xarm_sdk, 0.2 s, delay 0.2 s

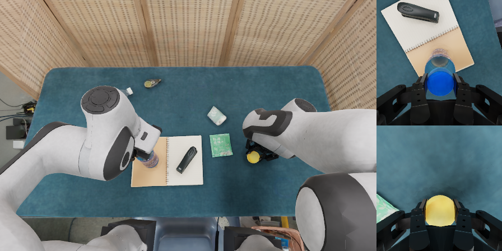R 369 -249 30, -23 18 -96, -47 -88 -5, 38. L 323 186 212, 0 0 -100, -94 34 0, 38. Camera 150 15 867, 37 2 -93, 7 -100 0
right.set_servo_cartesian([369.3, -249.2, 29.6, -177.0, 16.8, -27.3])
right.set_gripper_position(384)
left.set_servo_cartesian([323.0, 186.4, 211.9, 180.0, -0.2, -110.0])
left.set_gripper_position(380)

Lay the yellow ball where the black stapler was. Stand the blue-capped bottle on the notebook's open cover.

right.set_servo_cartesian([367.0, -248.9, 29.5, -177.1, 16.9, -27.3])
right.set_gripper_position(3)
left.set_servo_cartesian([322.8, 186.7, 212.1, 180.0, -0.2, -110.0])
left.set_gripper_position(0)
